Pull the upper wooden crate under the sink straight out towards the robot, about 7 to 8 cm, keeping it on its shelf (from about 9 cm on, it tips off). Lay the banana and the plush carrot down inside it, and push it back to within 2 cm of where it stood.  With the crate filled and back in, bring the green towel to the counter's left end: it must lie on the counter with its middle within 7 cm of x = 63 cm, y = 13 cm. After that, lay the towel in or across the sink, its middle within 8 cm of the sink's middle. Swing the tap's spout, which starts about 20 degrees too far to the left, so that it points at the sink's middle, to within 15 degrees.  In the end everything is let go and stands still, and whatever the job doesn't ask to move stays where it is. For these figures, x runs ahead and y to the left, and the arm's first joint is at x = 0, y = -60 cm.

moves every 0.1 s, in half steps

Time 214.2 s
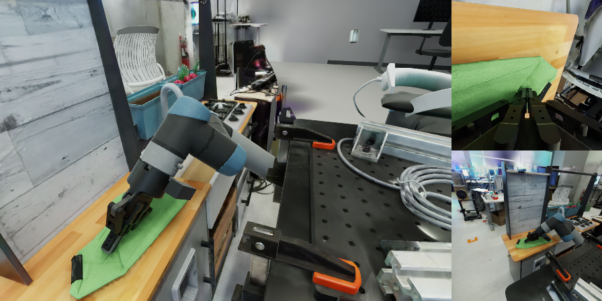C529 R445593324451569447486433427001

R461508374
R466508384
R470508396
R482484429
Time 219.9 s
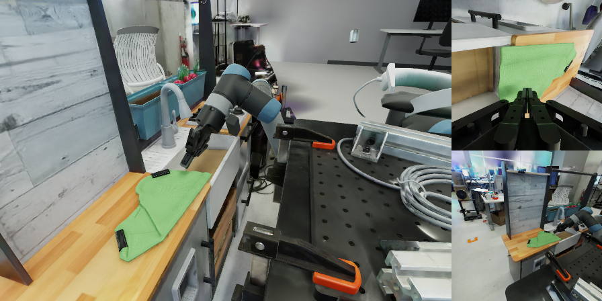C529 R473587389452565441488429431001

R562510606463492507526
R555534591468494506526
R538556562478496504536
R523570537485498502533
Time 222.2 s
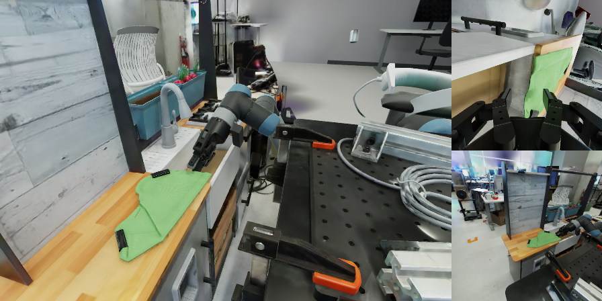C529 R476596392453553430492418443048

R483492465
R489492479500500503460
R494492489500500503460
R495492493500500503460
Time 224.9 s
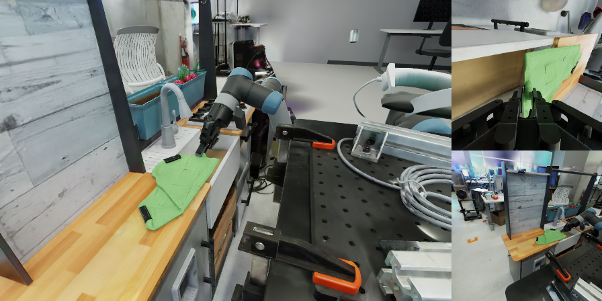C529 R480594412456566439486428432012

R538504647537500472490
R537504646538498470490
R537504646538498467490
R534512637540498466490
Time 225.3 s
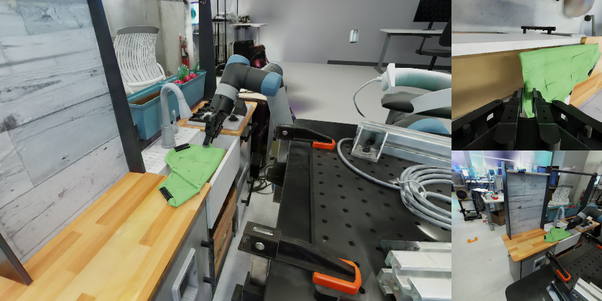C529 R484595428464578449479440423012

R531518629543498466490
R522532602544498464490
R516544577547500464490
R509546552543500469490
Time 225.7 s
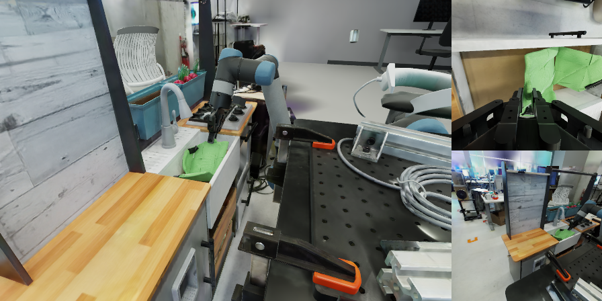C529 R488599443479591466471460413012

R504544534539500473490
R501530520528500482490
R499518510518500489490
R497508506510500495490
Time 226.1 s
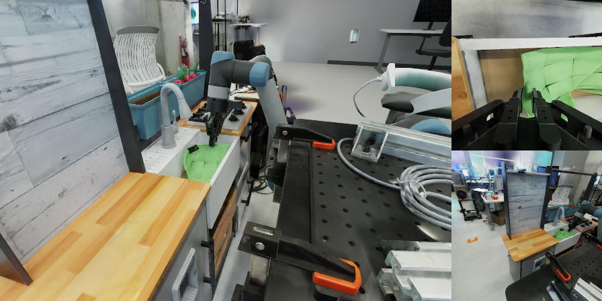C529 R488603446487597478468475409012

hold
hold
hold
hold
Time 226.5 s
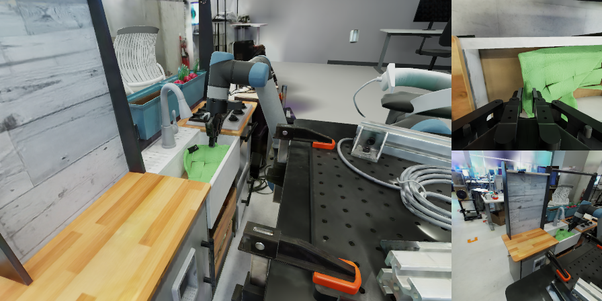C529 R488604446488597479468476408012

hold
hold
hold
hold
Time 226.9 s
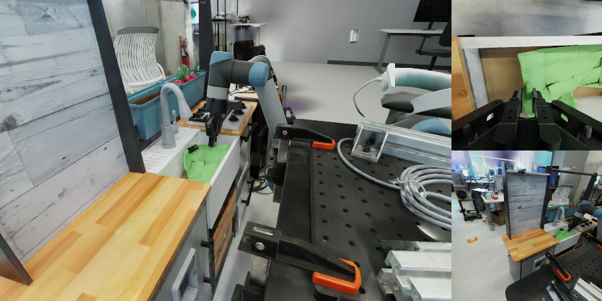C529 R488603446488597479468476408012

hold
hold
hold
hold
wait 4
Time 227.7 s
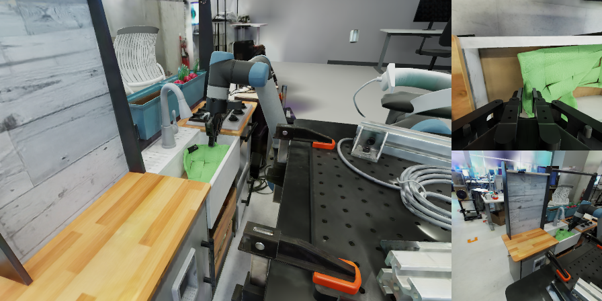C529 R488603446488597479468476408012

R501500501500500500518
R501500501500500500518
R501500501500500500518
R500500500500500500518
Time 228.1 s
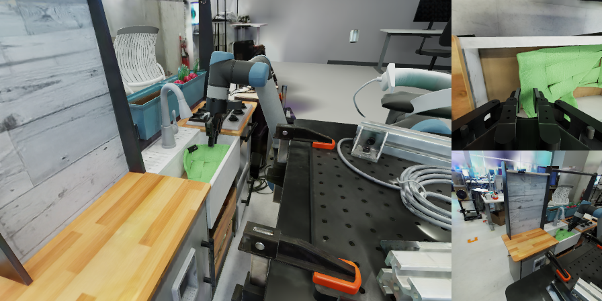C529 R488603446488597479468476408024

R500500500500500500511
hold
hold
hold
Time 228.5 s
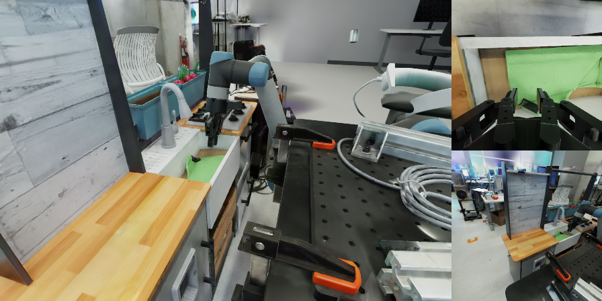C529 R488603446488597479468476408030

hold
hold
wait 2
R500470497
R498442493
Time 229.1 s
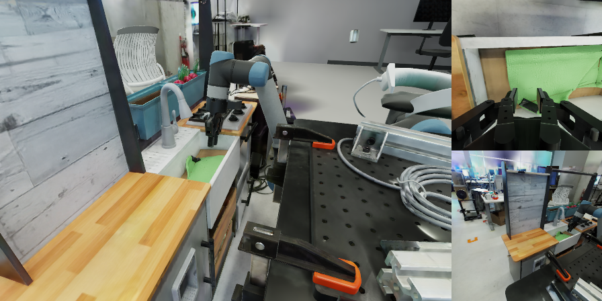C529 R488602446488597479468476408030

R498398476508498515517
R496362461514496529517
R496358442523494549527
R497362432531492564527
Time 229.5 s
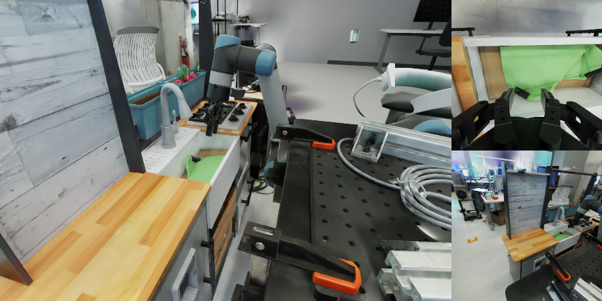C529 R487589442478596484472478407044

R498380425535492574521
R500396421539490579516
R501412419537490581514
R501424419539490582512
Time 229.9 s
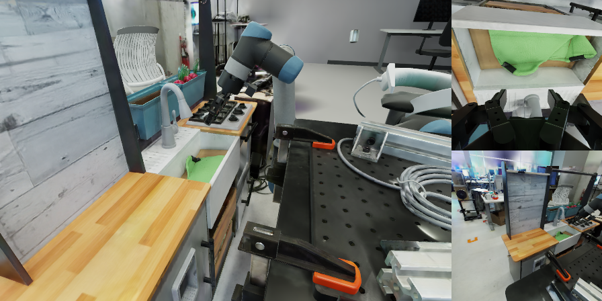C529 R487575433448586497482485403062

R502434421536490579512
R503440423536492576511
R504452433531492567508
R505460442526494557507
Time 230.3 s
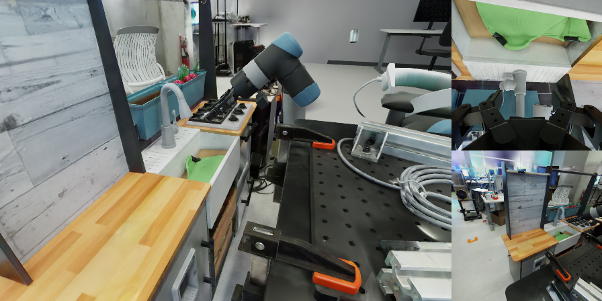C529 R487567425424565505489495401073

R504474460519496539500
R503486473511498524500
R501496484505498513500
R501502490503498506500
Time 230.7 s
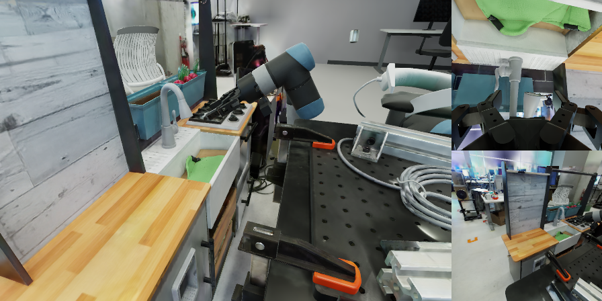C529 R487564421416554508490500400075

R500504494
R501506496
R500506497
R501506499
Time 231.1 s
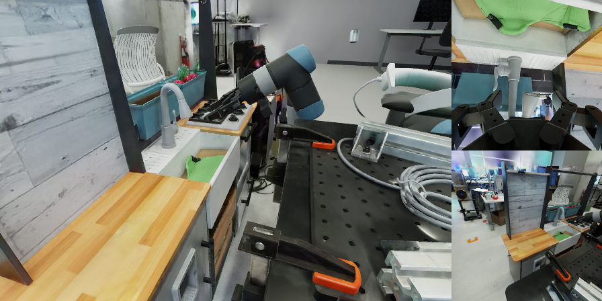C529 R487564420415553508491500400075

R500504500
hold
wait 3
R475500504
R449504508
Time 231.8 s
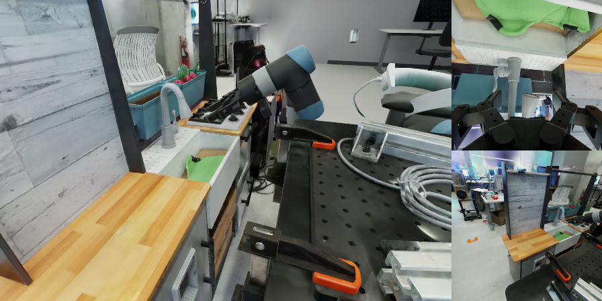C529 R486565420416553508491500400075

R417506510
R394506514
R409504522
R430500531
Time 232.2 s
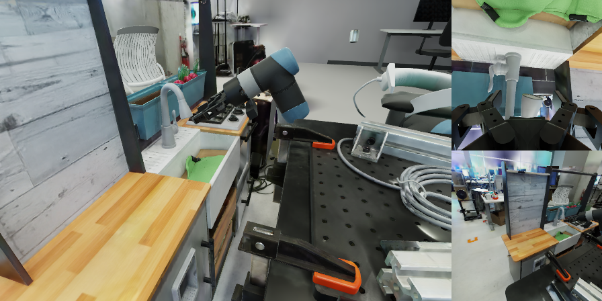C529 R476567422416554508491500400075

R462498538
R486494542
R502494542
R509492544
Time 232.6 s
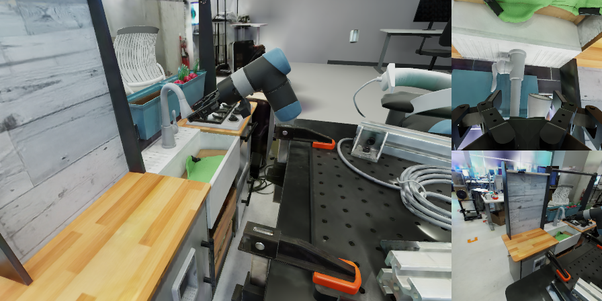C529 R473567425416554508491500400075

R512494543
R514496543
R511498535
R508498524
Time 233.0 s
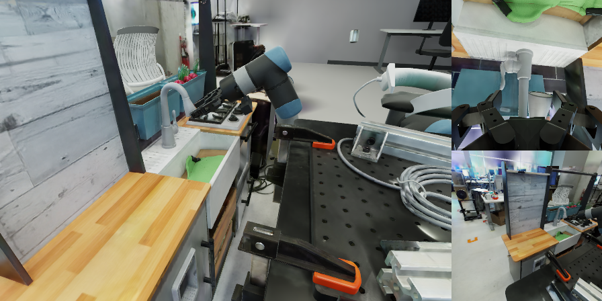C529 R474566430416553508491500400075

R505500515
R502500510
R502500507
R500500506
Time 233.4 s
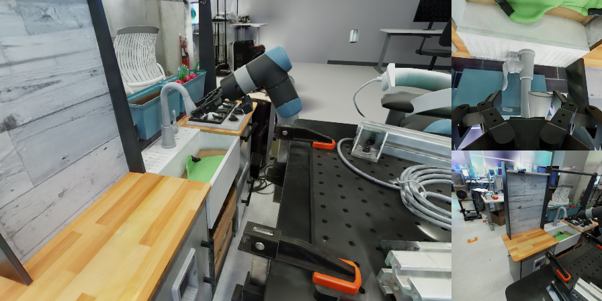C529 R475566432416553508491500400075

hold
hold
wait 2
R509498484
R520498469
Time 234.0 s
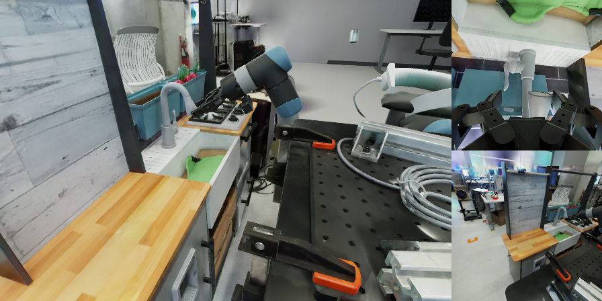C529 R475566432416553508491500400075

R559490462500502500506
R595486459500500500506
R610482463500500500509
R616482468500500500509
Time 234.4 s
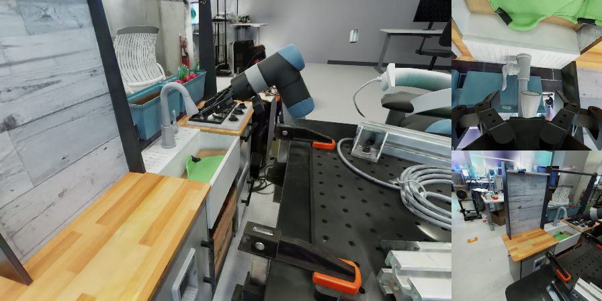C529 R484565428416553508491500400081

R590486477
R559492483
R535496489
R517498491
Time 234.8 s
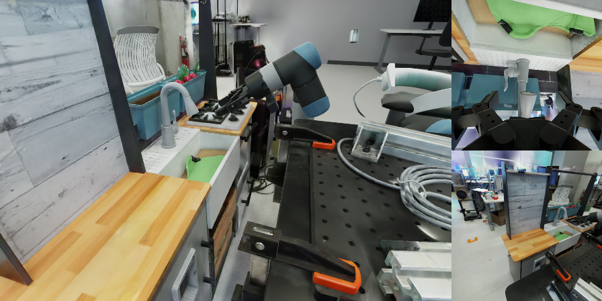C529 R493563426416553508490500400084

R508498494
R503498494
R501498496
hold
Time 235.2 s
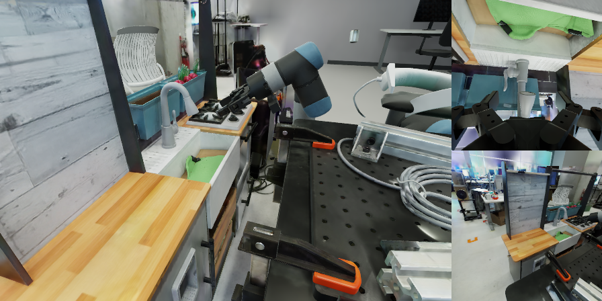C529 R494563426416553508491500400084

hold
hold
hold
hold
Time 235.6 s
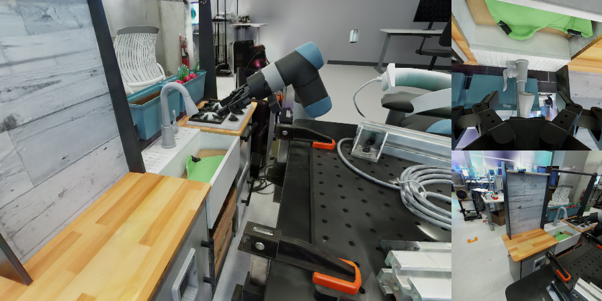C529 R494563425416553508491500400084

hold
hold
hold
hold
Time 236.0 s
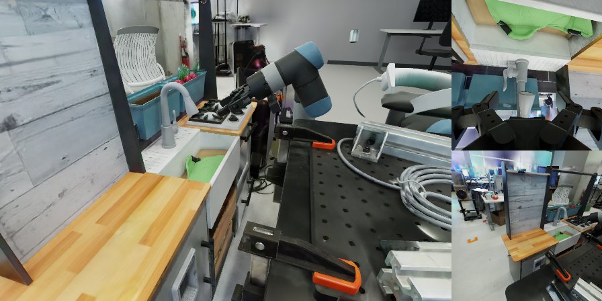C529 R494563425416553508491500400084

hold
hold
hold
hold
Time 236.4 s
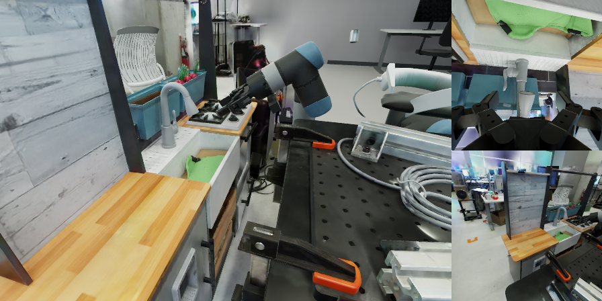C529 R494563425416553508491500400084

done
